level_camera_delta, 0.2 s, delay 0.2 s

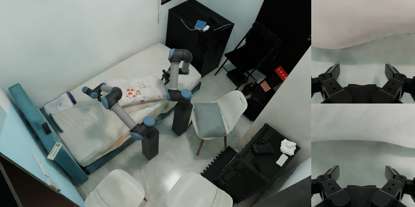R 114 2305 1844, -46 84 -28, -37 10 92, 85. L -622 2299 1588, 49 85 19, 40 -3 -92, 85. Camera 2775, 1 83 55, 100 -1 0

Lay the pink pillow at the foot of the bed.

R466511486499500500500 L533512509500500500501
